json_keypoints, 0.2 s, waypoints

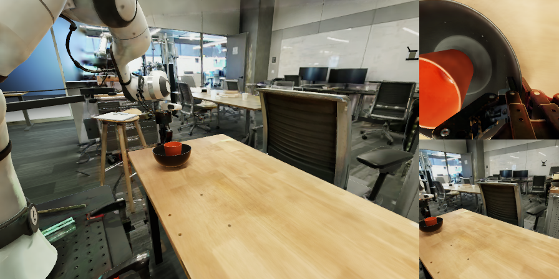R 461 424 52, -2 -23 -97, -1 97 -23, 5. Camera 186 -418 395, 49 80 -33, 85 -52 0
{"arm": {"points": [464.1, 450.8, 169.2, 461.4, 411.4, 55.2, 461.0, 435.8, 49.6]}}

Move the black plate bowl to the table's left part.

{"arm": {"points": [463.7, 451.9, 168.6, 463.7, 416.1, 53.6, 463.6, 435.6, 49.3]}}
